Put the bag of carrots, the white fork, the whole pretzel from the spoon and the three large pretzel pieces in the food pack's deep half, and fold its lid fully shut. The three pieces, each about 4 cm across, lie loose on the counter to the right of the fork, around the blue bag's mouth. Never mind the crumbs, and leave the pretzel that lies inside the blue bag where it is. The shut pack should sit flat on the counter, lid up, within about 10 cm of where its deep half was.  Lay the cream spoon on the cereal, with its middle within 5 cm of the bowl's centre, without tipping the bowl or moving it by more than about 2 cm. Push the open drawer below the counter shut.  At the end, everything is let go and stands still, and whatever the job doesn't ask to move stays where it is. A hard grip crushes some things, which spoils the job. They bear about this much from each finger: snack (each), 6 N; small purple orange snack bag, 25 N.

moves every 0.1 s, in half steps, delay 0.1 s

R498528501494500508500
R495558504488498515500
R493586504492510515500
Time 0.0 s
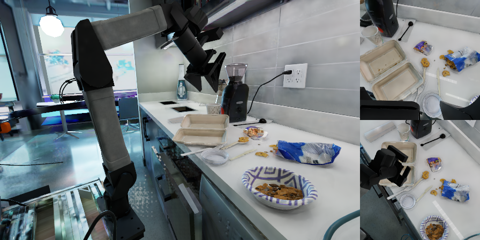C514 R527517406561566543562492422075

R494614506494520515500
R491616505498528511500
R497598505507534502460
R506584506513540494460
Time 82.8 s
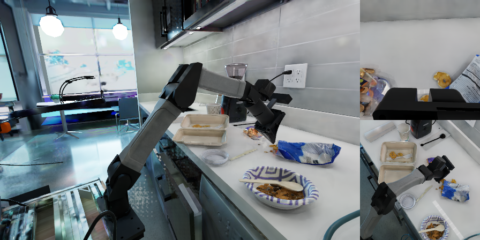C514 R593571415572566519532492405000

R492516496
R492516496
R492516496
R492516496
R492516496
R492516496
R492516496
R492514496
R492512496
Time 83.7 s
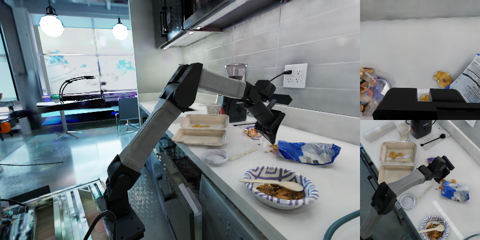C514 R593572415572567518532492405000

R495508497
R497506497
R497506497
R497506497
R497506497
R497506497
R497506497
R497506497
R497506497
R497506497
R497506497
R494506500
R493506504
R489506510499498503500
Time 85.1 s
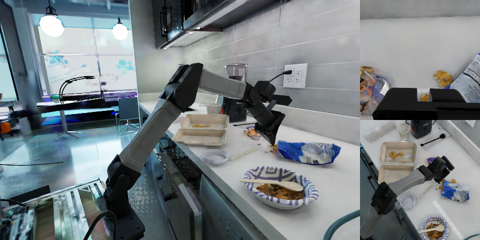C514 R593573415572567519532492406000

R484506516
R480508523499496504500
R478508529499494504500
R473508532497494505500
R469508540497492505500
R465508548497490505500
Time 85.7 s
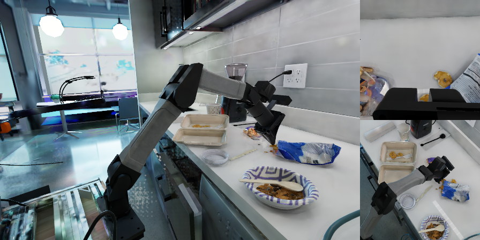C514 R593573416572567518532491406000

R464508550499488504500
R462508551500488506500
R462508549500490506500
R463508542501490508500
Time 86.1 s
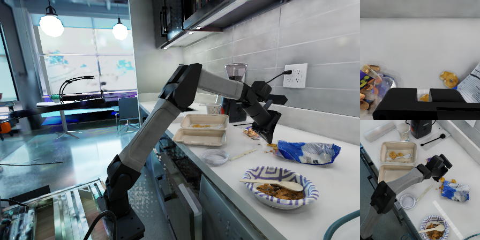C514 R591573419572566520535490407000

R466508537501492508500
R470494531502494506500
R474480528503494503500
R475464527506494500500
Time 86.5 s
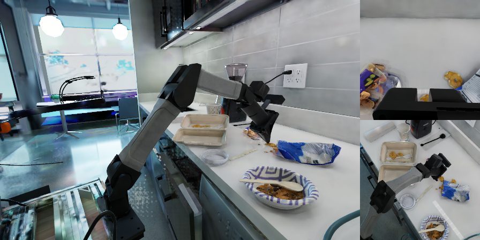C514 R591573421572566521536490407000

R475448527507494496500
R475448527508494497500
R475450527508494497500
R479450526508494497500
R479450526507494496500
R479450526507494496500
R479450526508494497500
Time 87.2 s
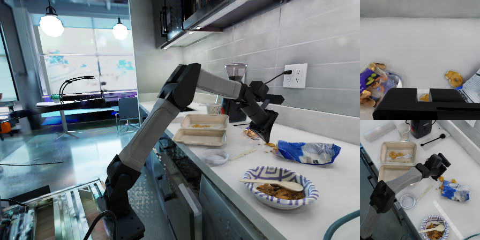C514 R590573421572566521536490407000

R485452524507496496540
R497452516506498494540
R509452508507502489540
R517458501507504489529
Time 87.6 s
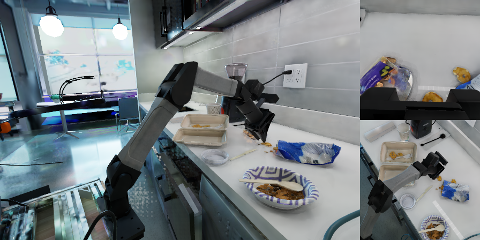C514 R585571424569568524540491409048

R519466500505504490511
R519478500504504492506
R517486501502502493500
R513492502
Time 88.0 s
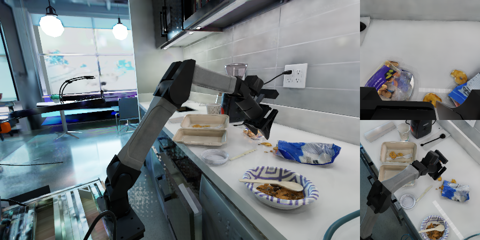C514 R586567425571566525540492408059

R509500501
R509500501
R508500499
R506502500
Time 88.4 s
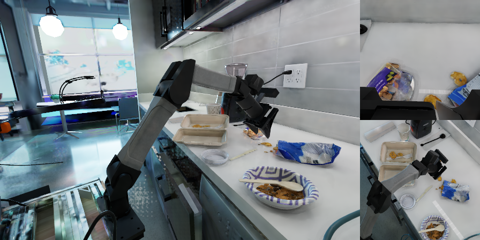C514 R587566425571565525539493408059

R504504499
R504504499
R501506497
R501506497
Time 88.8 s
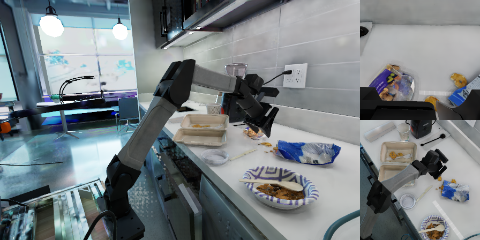C514 R587566426572564526539493408059

R501508496
R501508497
R499506498
R501506497
R499506498
R499506498
R499508498
R499508498
R501510485500508500500
R503510472501516497500
R502512474501516497500
R498512469502518499500
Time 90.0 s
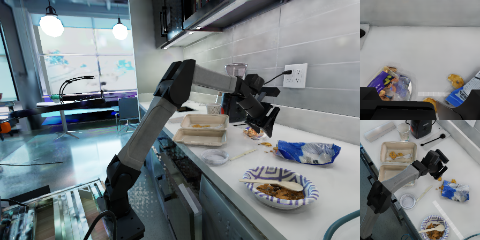C514 R588567423574564522535491407059

R497500473505518496500
R498492475506516494500
R495488479506514494500
R495484485507510496500
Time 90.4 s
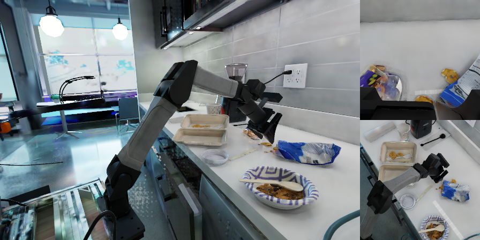C514 R589571419575564516529490405059

R496480493507508496500
R494484496505506496500
R492488496504504499500
R491490497
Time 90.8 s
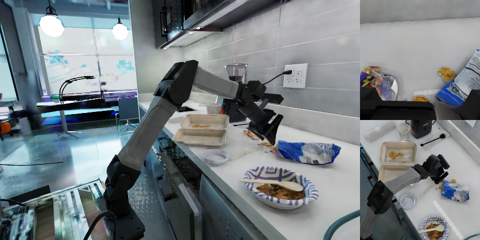C514 R589571418576563515526491404059

R489490498
R489490498
R489490498
R489490498
R489490498
R491488499
R494484500
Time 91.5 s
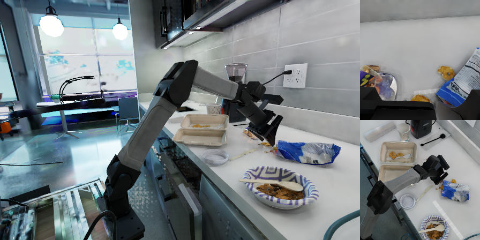C514 R588572418576564514526491404059

R498486501
R498492501
hold
R498508501
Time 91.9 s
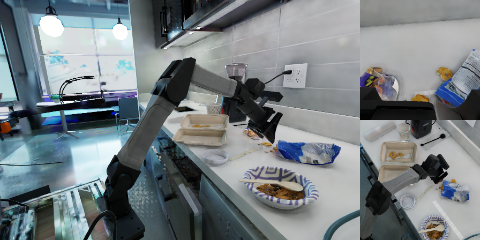C514 R588569418577562515525492404059

R498508501
R498508501
R501506502
R501506502
R501504502
R501506502
R501504502
R500504500
R498510507
R496514512
R496514512
R495518510499500503500
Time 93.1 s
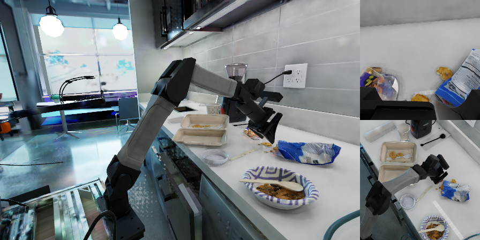C514 R588569418577562515525492403059

R494522508
R494526506
R496528506497500505500
R495530504496500506500
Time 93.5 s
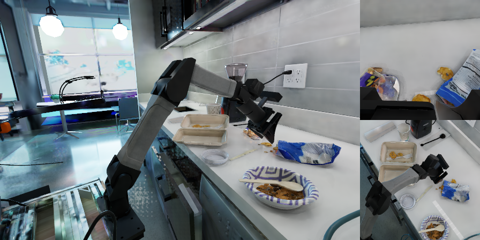C514 R588570418577562515525492403059

R496530506496500506500
R496534506496500508500
R496536506496500508500
R496536506496500508500
R494536506496500508500
R496536506496500508500
R496536506496500508500
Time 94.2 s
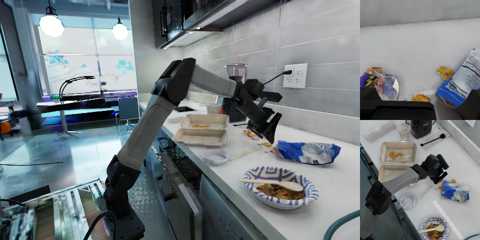C514 R588570418577562514524492403059

R496534506496498508500
R497522503
R498506501
R498506501
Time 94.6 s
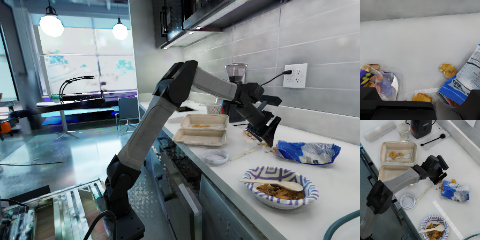C514 R588573419576564514525492403059

R498506501
R496506499
R496506499
R496506499
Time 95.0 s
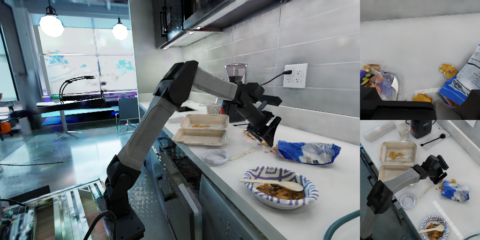C514 R588573419575564514525492403059

R496506499
R496506499
R496506499
R496506499
R498502501498500501482
R501500502498500501482
R500500500498500501492
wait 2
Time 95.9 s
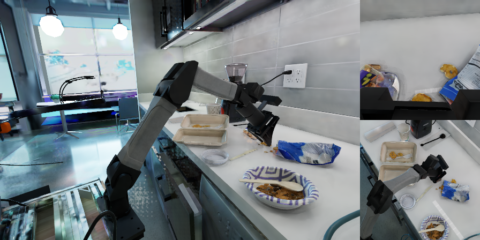C514 R588573419575564514525492404041

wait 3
R501482497501500497500
R502464499504500494500
R499438498507500489500
R499412498508500485500
R499388498511500482500
R497362499513500477500
R502364499515500476500
R507370502514500474500
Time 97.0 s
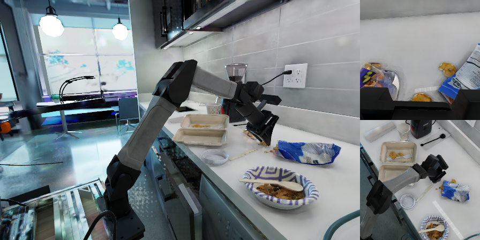C514 R586570418575565514525491404041

R509386503515500476500
R509402503512500479500
R509408503512500479500
R509408503512500479500
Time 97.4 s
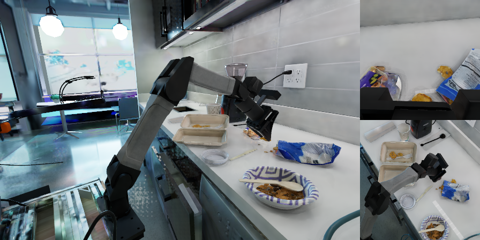C514 R587567418576563514525492403041

R509410503512500479500
R508424504511500482500
R509450503508500487500
R509482503504500492500
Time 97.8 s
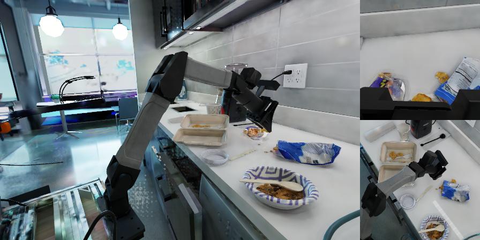C514 R587555419581555517524495403041

R505508503
R502518499
R500518500
R500518500
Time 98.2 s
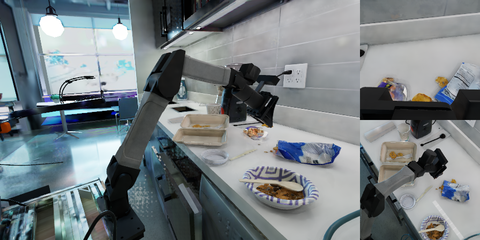C514 R588553419582554518524495403041

R499518498
R499518498
R499518498
R499518498
R499518498
R499518498
R480500517499496503500
R460482537500490500500
R440474554501486497500
R425466565501484497500
R422444562504484492500
R447426537507490489500
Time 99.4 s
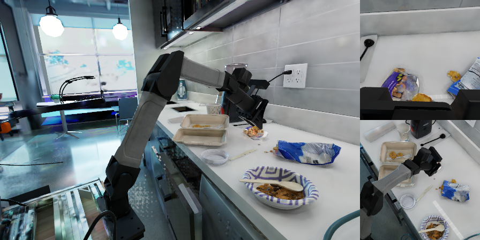C514 R579558430578557525534494406041

R449422530509492489500
R444432536507492489500
R434448543506488492500
R445456537504490494500
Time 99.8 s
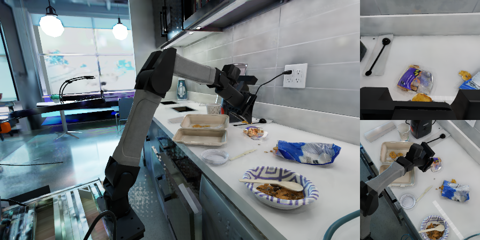C514 R571553437578555530540494408041

R442456541504490494500
R441452539506490494500
R432454542506488494500
R445452531506492494500
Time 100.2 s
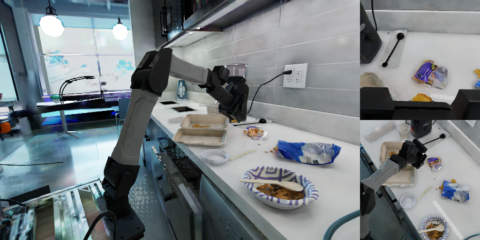C514 R562554446574556537548494412041

R444448536508492493500
R445448537508492491500
R436448543508490491500
R448448532508494493500
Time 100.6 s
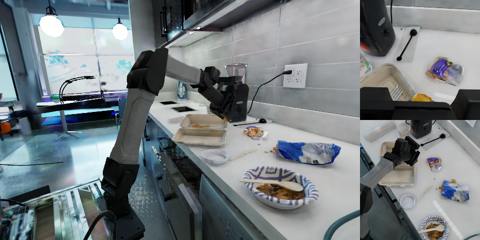C514 R554554454571556542555493416041

R445450537510492492500
R447450537510492492500
R439450544510490492500
R451450531510494492500
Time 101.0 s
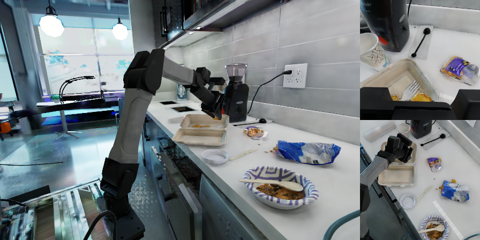C514 R545554462568556548561493421041

R447450537511494494500
R446450539511494494500
R439450546511492494500
R453450537511494494500
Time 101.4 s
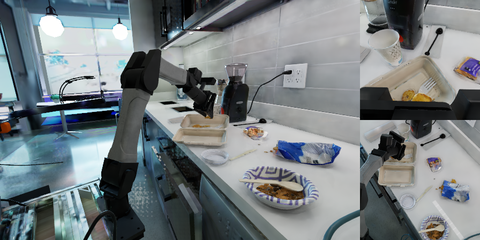C514 R536554469565555553567492426041

R456468540509494497500
R467484541506496498500
R469498544504496499500
R477500539
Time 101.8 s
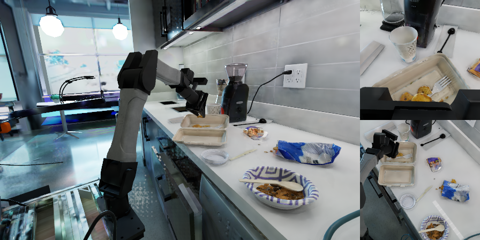C514 R528554475561555557571492430041

R485516530501500502500
R496518520499502503500
R503514516
R503510516501506502500
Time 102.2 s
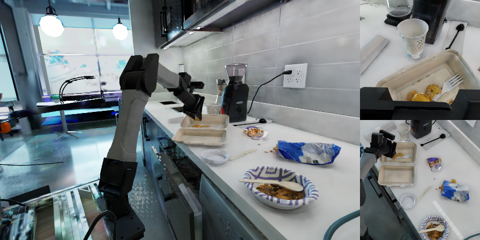C514 R525560478559558556573491433041

R503504516
R503496514
R502494512504504499500
R502494512504504499500
